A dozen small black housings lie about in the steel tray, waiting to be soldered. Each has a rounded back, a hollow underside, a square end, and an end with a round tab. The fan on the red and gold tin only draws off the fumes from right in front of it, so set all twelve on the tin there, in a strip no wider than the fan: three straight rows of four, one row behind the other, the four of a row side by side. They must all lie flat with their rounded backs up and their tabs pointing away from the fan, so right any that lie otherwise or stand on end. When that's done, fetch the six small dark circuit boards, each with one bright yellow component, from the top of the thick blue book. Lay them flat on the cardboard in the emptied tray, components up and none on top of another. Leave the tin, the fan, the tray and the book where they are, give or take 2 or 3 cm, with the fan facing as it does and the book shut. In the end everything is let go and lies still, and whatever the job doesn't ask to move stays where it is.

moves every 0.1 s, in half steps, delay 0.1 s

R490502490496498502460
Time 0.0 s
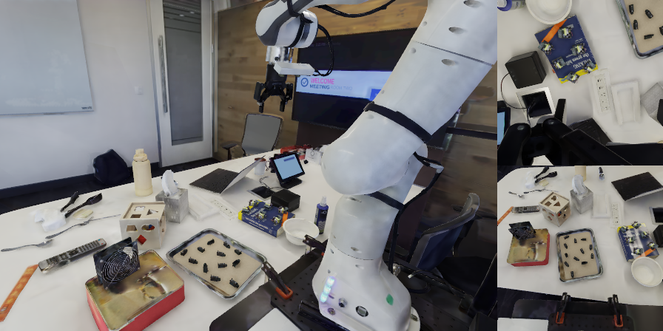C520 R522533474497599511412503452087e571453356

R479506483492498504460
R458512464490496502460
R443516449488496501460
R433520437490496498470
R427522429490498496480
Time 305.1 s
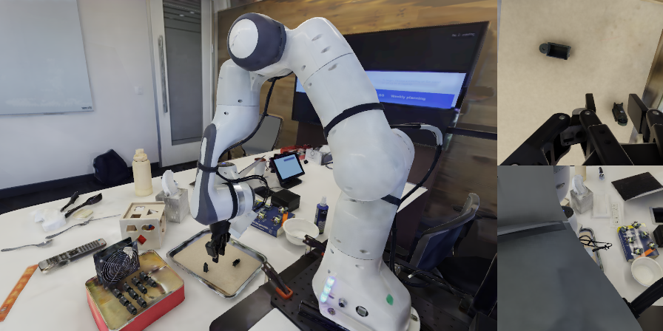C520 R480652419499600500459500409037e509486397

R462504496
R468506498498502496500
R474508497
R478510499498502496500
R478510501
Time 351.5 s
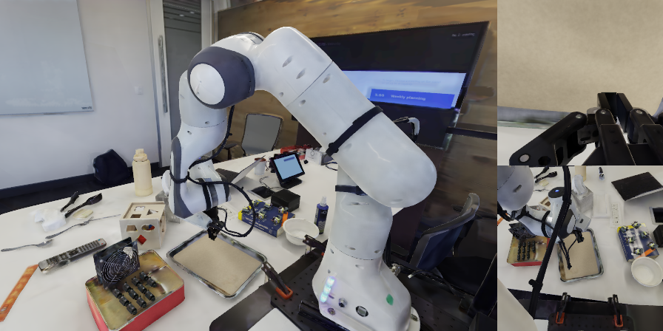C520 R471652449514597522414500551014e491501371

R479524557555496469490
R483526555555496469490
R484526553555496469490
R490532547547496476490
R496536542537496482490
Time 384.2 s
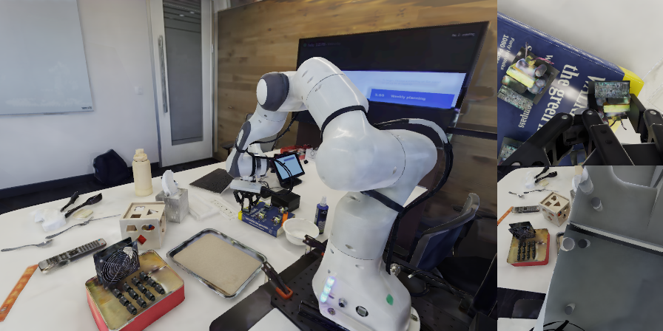C520 R505655508499600500403499523033e532508430

R502500500500500500466
R500500500500500500466
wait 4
R500488500
R500480500
R500458494500494500490
R499442486500490500490
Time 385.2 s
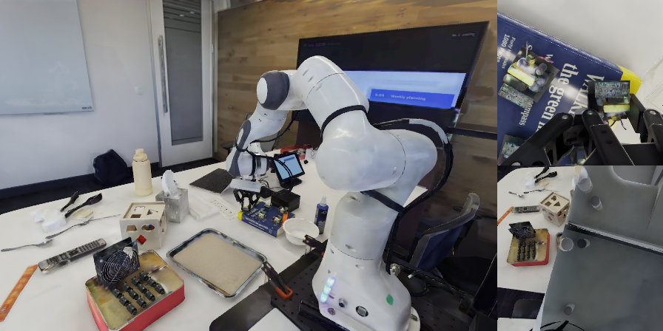C520 R505653509499600500403499523033e532506429

R500446454498476498490
R500456424498464498490
R502472418498464498490
R500484408500462500490
R496490406502460500490
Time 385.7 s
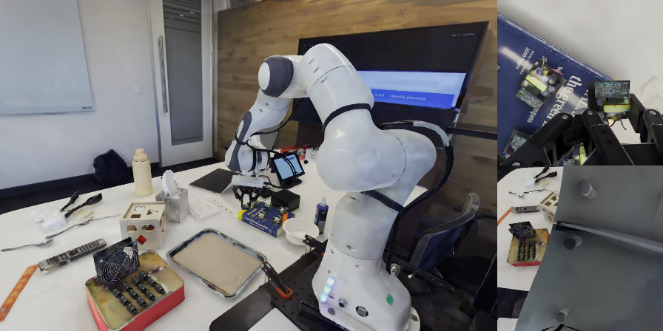C520 R504646499500600499400500508033e533497425

R496492408502460502490
R493492404502458502490
R491492404502456502490
R492492410502458502490
R490492408504458502490
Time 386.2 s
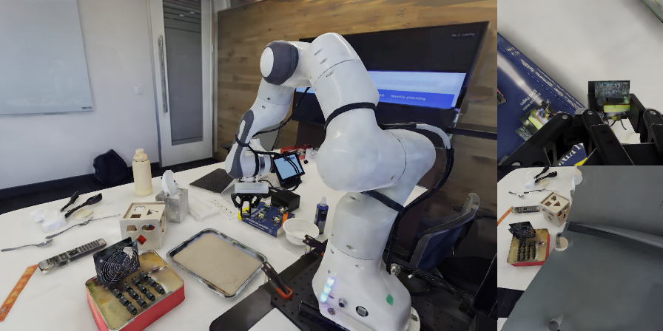C520 R504647481501600498401501486033e533490420

R490494408504458504490
R488494410504458504490
R488496410502458504490
R488498410502456504490
R486498415502458504490
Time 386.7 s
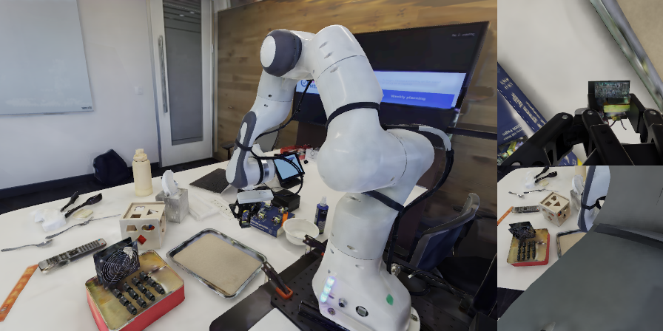C520 R503648463501600498407501463033e532486417

R484502415504458504490
R484504413504456504490
R482504417504458504490
R486508419504456504490
R488512420504454504490
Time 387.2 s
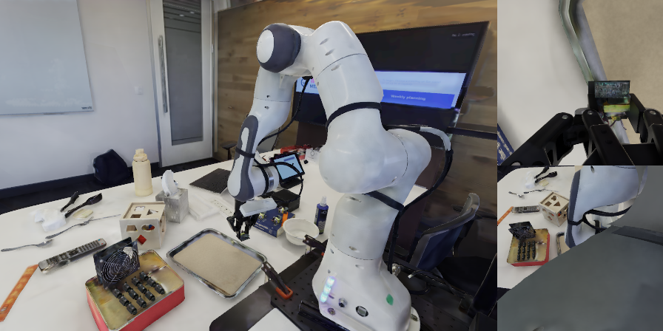C520 R502650445501600498418500443033e528484413

R489510438504460504490
R489520446502458504490
R488526459502456504490
R489530471502460504490
R487538485504468504490
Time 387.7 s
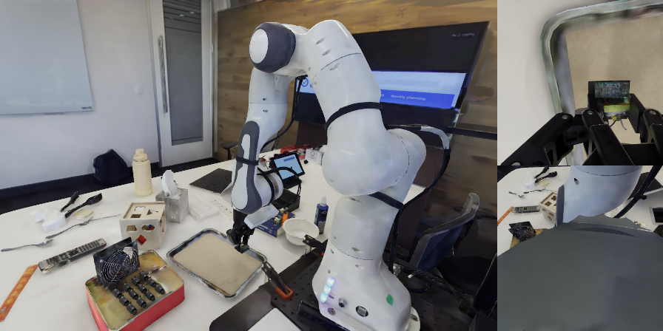C520 R502653433502600498433500426033e524485411

R488542497504476506490
R486542505502482506490
R486536509502486506490
R483534515502490504490
R481532519502490504490
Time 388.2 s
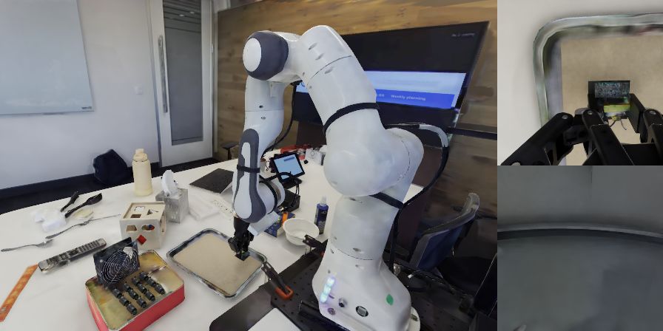C520 R503657430502600498439500421033e520489412

R479532519502492506490
R479532517502492506490
R479532515504492506490
R481530515502492506490
R481528515502492504490
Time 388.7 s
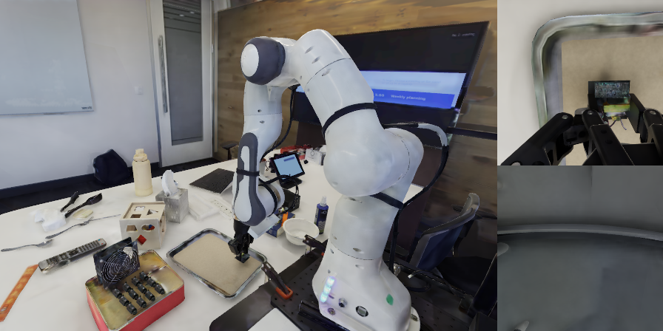C520 R503660431502600498439500420033e519491413

R479524515502492504490
R479520517502492506490
R479516515502492506490
R481516515502494506490
R481514515502494506490
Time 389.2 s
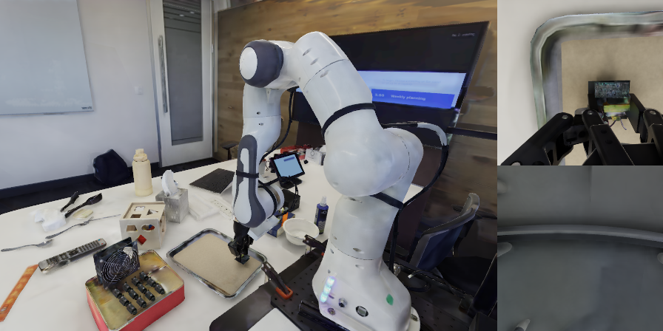C520 R502661431502600498440500420033e519493413

R485514513502494504490
R490512508
R494508504
R498502502
hold
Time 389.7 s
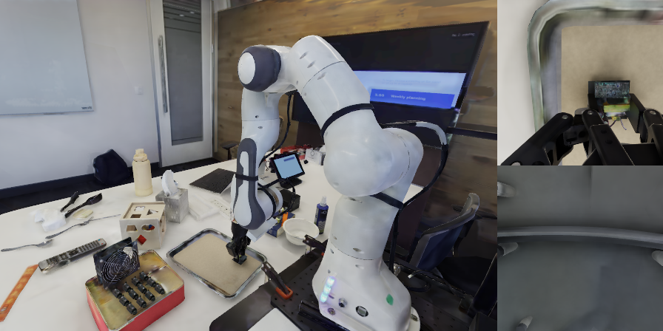C520 R500663433500600499442500418033e518495414

R502496500
R502496500
R502496498
R500496498
R500496498
R500496498
R500496498
R500496498
R500496498
R500496498
R500496498
R500496498
R500496498
R500496496
R502498496
R502498496
R502498496
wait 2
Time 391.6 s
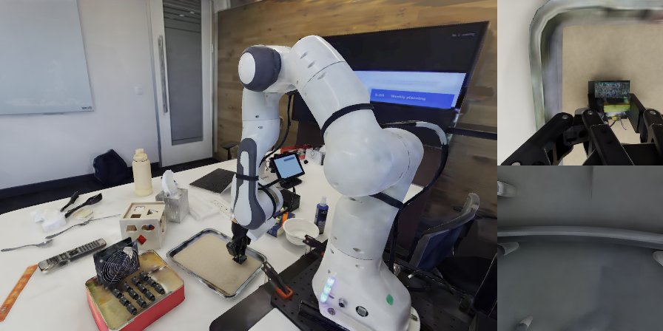C520 R500663433500600499442500418033e518495415

hold
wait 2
R498502500500500500518
R498502500500500500518
R498502500500500500518
R500502500500500500511
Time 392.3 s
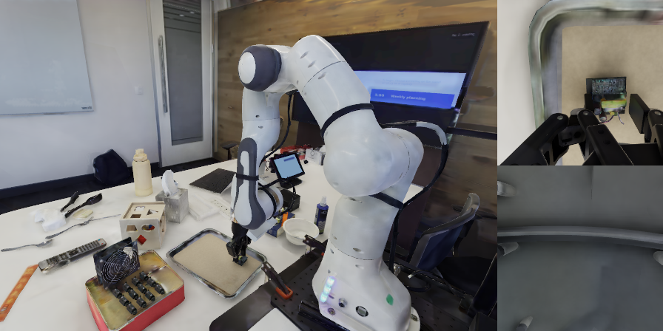C520 R500663432500600499442500418049e518495414

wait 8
R500490500
R500480500
R500456502500498500500
R502432502500494500500
R521418523500478498500
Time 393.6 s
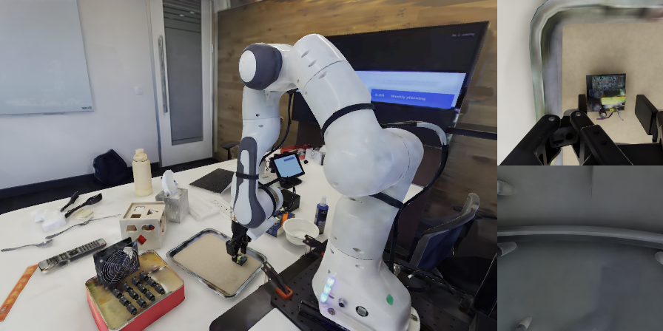C520 R499660433499600500443500418051e521492414

R542410546498464498500
R559424565498460498500
R568440577498460500500
R563458571498464500500
R557472567498462500500
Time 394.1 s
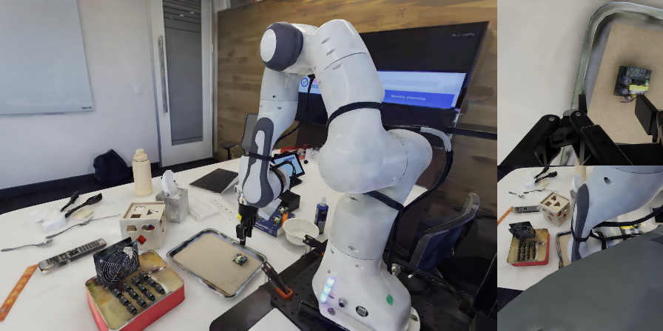C520 R508648444500600500463500407051e535483415

R549480570500462500500
R541484572500462500500
R542488578500462498500
R544490582500462498500
R542492580500464498500
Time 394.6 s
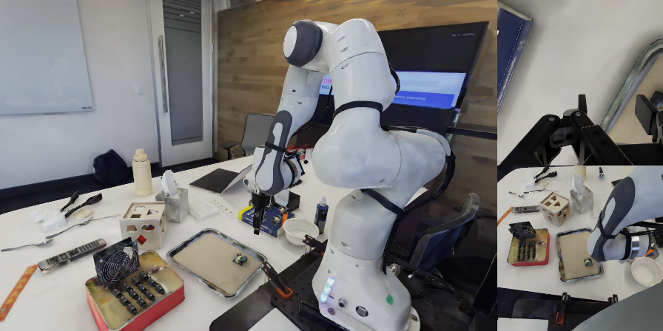C520 R519645457500600500486500401051e549481419

R544496582500462500500
R544500582500462500500
R540506578498464500500
R540512580498464500500
R538518582498462502500
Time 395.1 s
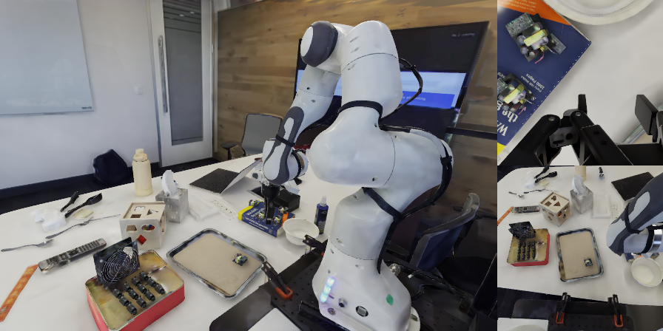C520 R529642471501600500508500400051e561482421

R536522580498464502500
R532526575498464502500
R523528565498468502500
R515526553498472502500
R506524544498476502500
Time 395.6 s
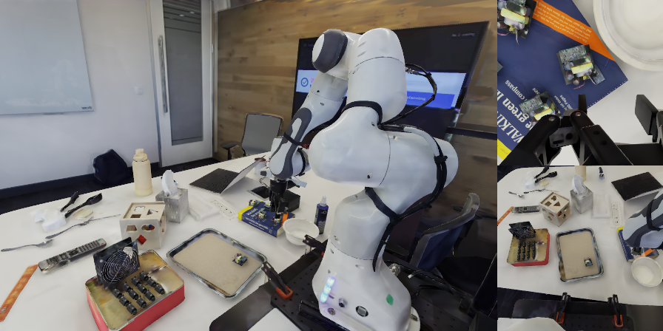C520 R538643482501600500529500404051e569486424

R502522536498480502500
R500522532500480502500
R499522528500480502500
R499522526500480502500
R499522524498478502500
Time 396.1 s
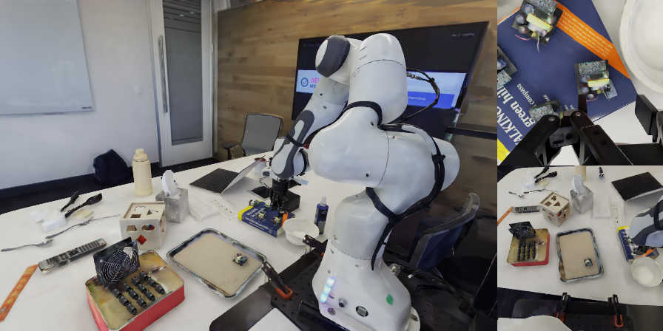C520 R540645486501600500541500409051e572489426

R501522524498478502500
R497520522498484502500
R495518518498490502500
R491516512
R488516511
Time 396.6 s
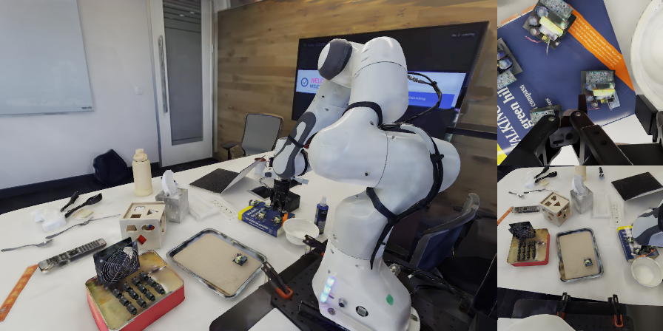C520 R542646489501600500549500413051e574491427

R488514509
R490514508
R492512508
R496510506
R498506504
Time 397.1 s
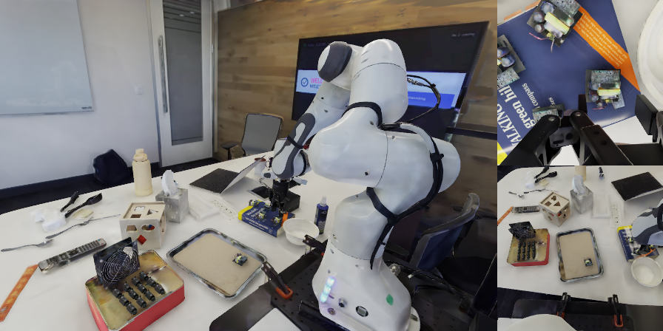C520 R540647490500600499550499413051e574492428

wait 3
R500496498
R500496498
R502496498
R502496498
R502496498
R502496498
R502496498
R502496498
R502496498
R502496498
R502498498
R502498496
R502498496
R500500496
R502512498500498500500
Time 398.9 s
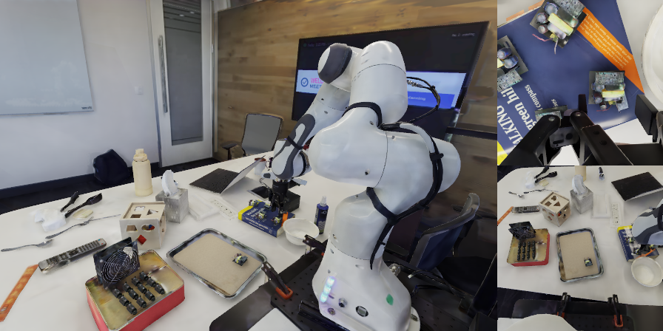C520 R540648490500600499550499414051e574493428

R502522500500496500500
R502524502
R502530504
R502534504
R500538506
R498536510
R495534514
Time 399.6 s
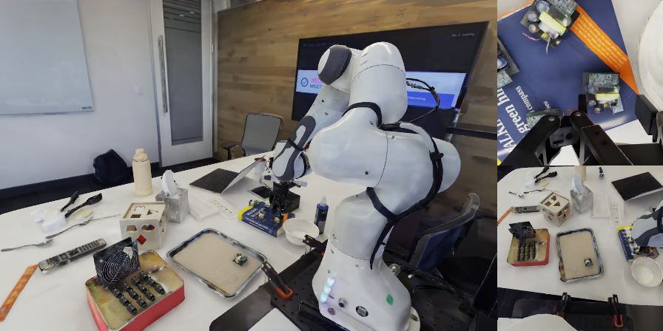C520 R541650488501600498551498414051e575494429

R495532516
R493530516
R493530516
R493528516
R493528516
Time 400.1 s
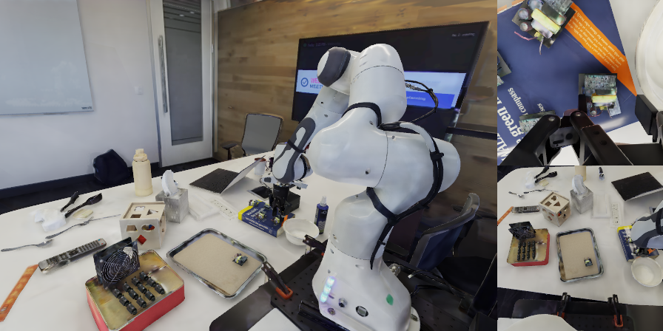C520 R541652487501600497552497414051e574495429

R495526518
R495526518
R495526518
R495524518
R495524518
R495524518
R495524514
R494520510
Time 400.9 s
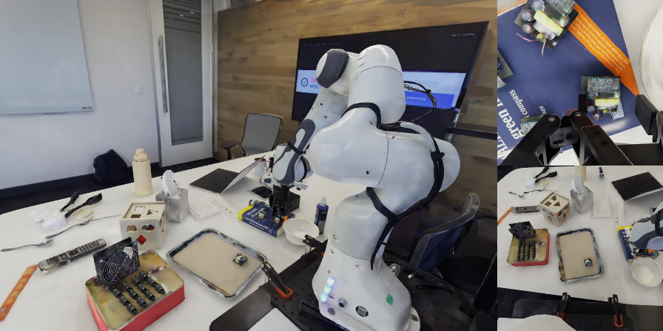C520 R541654489500600499552499415051e574497430

R494510506
R496500504
R498492504
R500490500
R502492498
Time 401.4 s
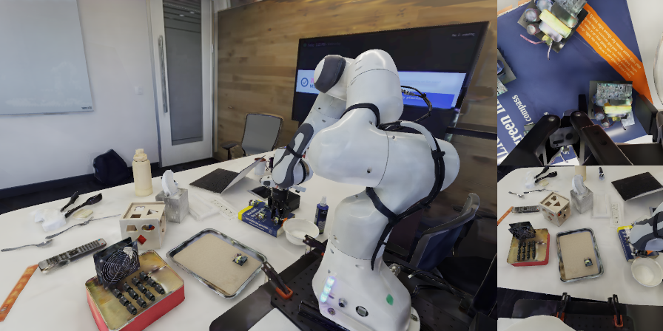C520 R541656490500600500552500415051e573499432

R502492496
R502492494
R502492494
R502492494
R502494494
R502494492
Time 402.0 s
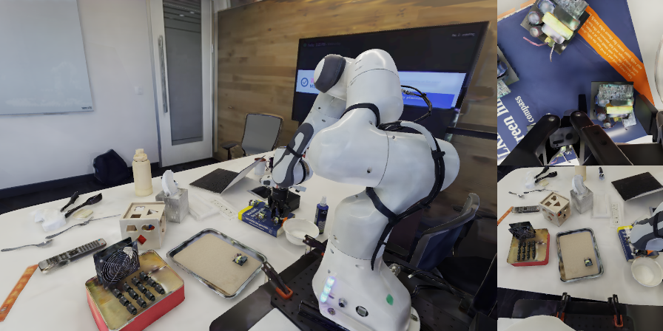C520 R541656491500600500551500414051e573499431

R500496492
R500498492
R500498494
hold
hold
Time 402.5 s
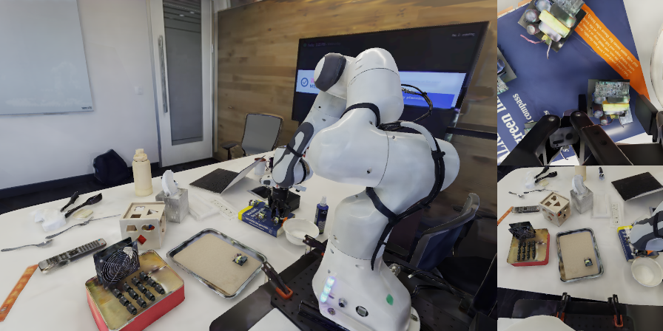C520 R541655489500600500552500414051e573498431

hold
hold
R500500500500500500460
R500500500500500500460
R500500500500500500460
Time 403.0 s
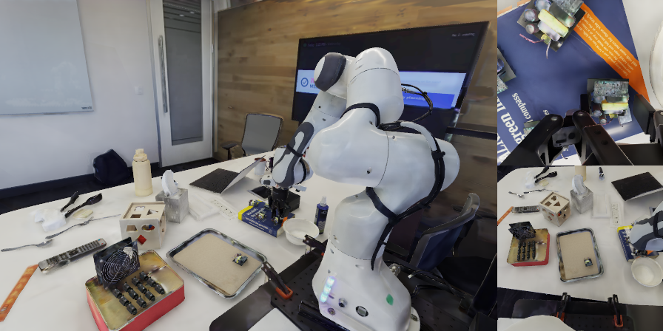C520 R541655489500600500552500414037e573498431

R500500500500500500462
R500500500500500500466
R500500500500500500466
R500500500500500500466
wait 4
R500490502
R500480502
R494458492500506500490
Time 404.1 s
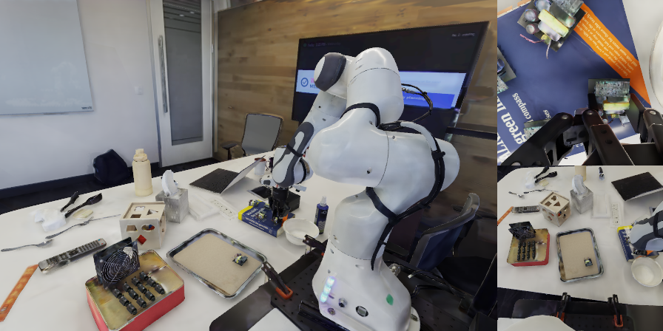C520 R541655490500600500552500414033e573497430

R489440482500512500490
R474444457498522500490
R461456434498528500490
R452470420498532500490
R444480415500534500490
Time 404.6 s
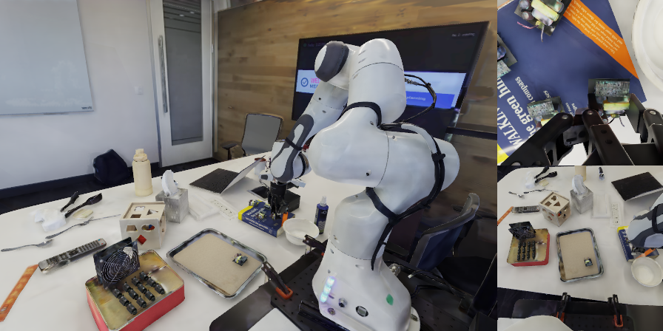C520 R536647483501600499541499409033e570490427

R444486417502534502490
R448488420502536502490
R465490444502528502490
R465490446502528500490
R463492446504530500490
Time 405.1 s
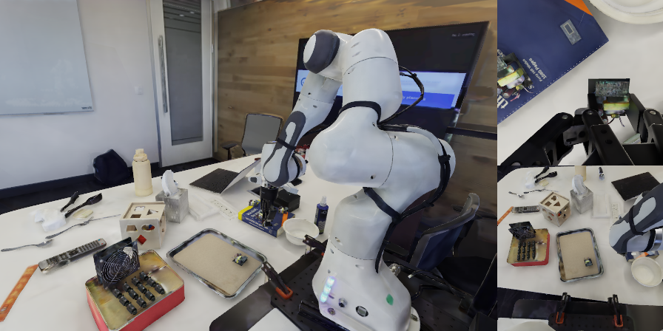C520 R525646468501600498524497403033e560485424

R455494436504532502490
R462494450504526502490
R459494448504526502490
R459496448504530502490
R455496440504532502490
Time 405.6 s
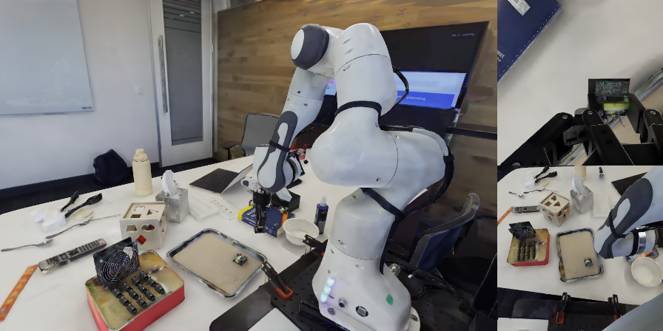C520 R517647456501600498507498400033e550482420

R464496454504526500490
R462498452504526500490
R458498450504528502490
R453500442504532502490
R464500456504526502490
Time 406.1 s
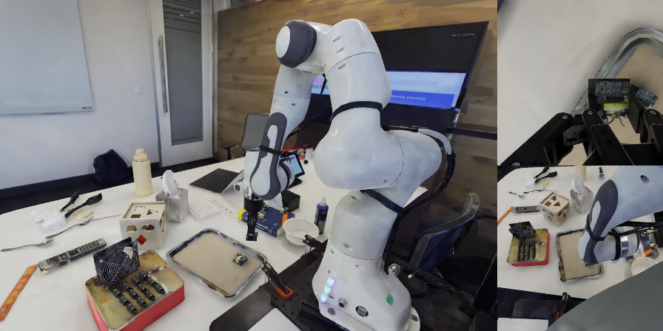C520 R508647443501600497490497401033e539481416

R462500454506526500490
R460502452506530502490
R453504444506532502490
R462504458504526502490
R462508458504526500490
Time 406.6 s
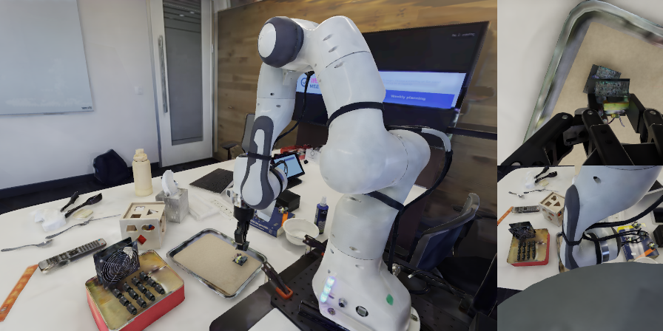C520 R500649430501600498473498404033e528481410

R460514458504530502490
R458518452504534502490
R453528448504536502490
R458536454504536500490
R464540464504534500490
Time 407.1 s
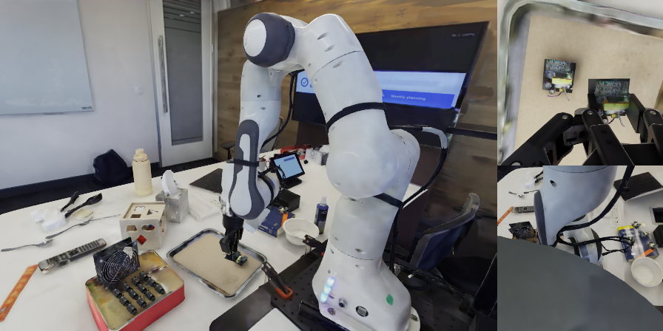C520 R492650418501600497455498411033e518483403

R477532485504524502490
R486538503506520502490
R493542516506516502490
R493544522506514502490
R493540524504510502490
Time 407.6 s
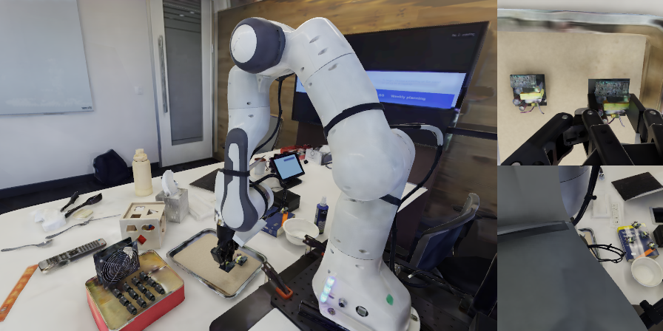C520 R489654413501600497444498417034e512486401

R491538524504506502490
R491536524504504502490
R491536524
R491536524
R491534524
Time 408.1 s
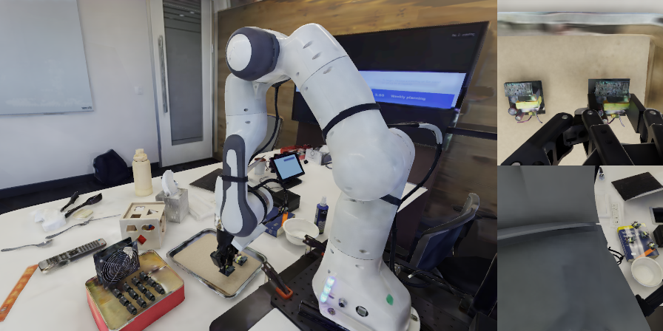C520 R489658413501600497442498418034e510490402

R491532524
R493528524
R493524524506502502490
R493520524506502502490
R493518524
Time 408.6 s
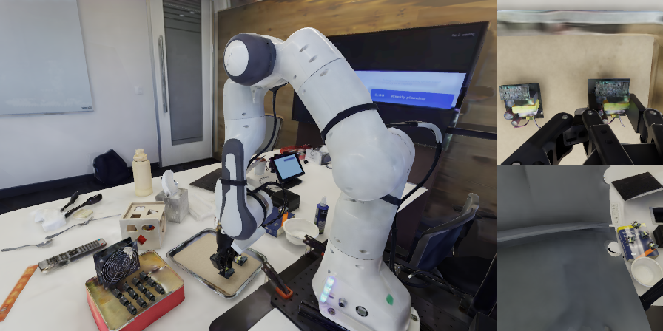C520 R489660413501600497442498418034e508492403

R493516524
R493516524
R495516518
R497512512
R498508506
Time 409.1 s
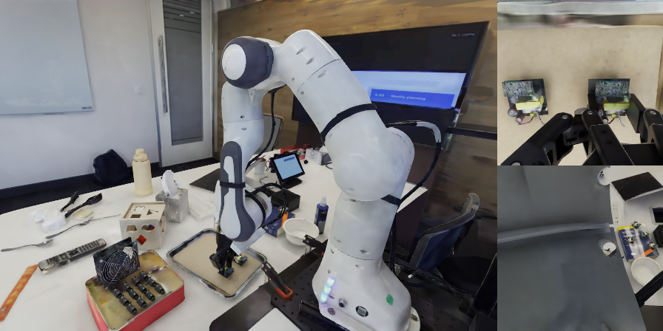C520 R488662415500600499441500419034e507494403

hold
hold
R502496500
R502496500
R502496500
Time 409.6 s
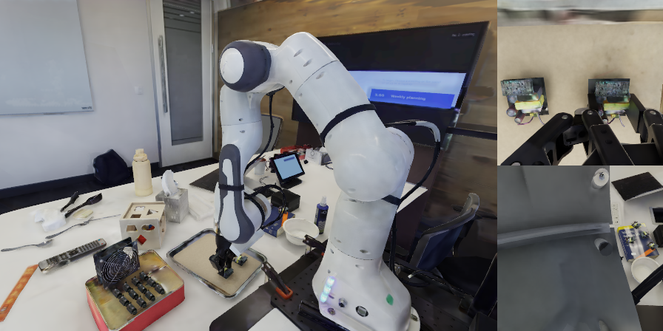C520 R488663416500600500441500419034e506495403

R502496500
R502496500
R502496500
R502496500
R502496500
R502496498
R502496498
R502496498
R502496498
R502496498
R502496498
R502496498
hold
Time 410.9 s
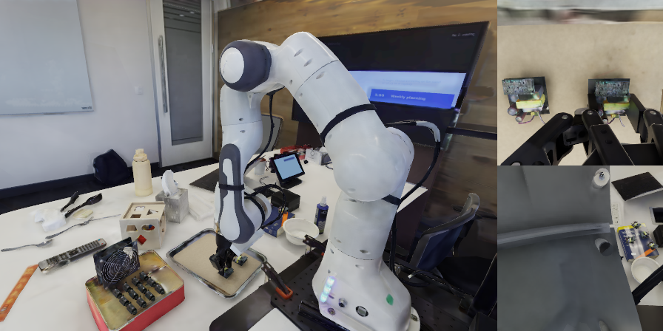C520 R488663416500600500442500419034e507495403

hold
hold
hold
hold
R498500498500498500517
R498500498500498500517
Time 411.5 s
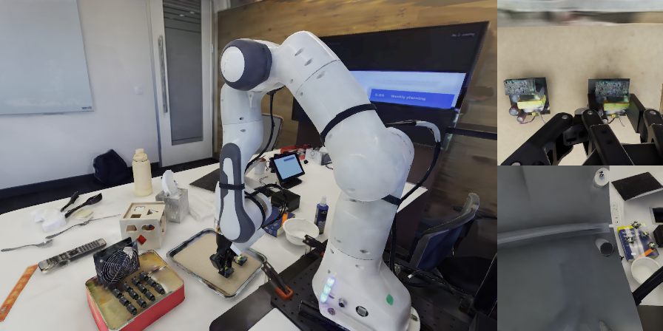C520 R489662416500600500442500419034e507494403

R498500498500500500517
R498500498500500500510
R500502498
R500502498
hold
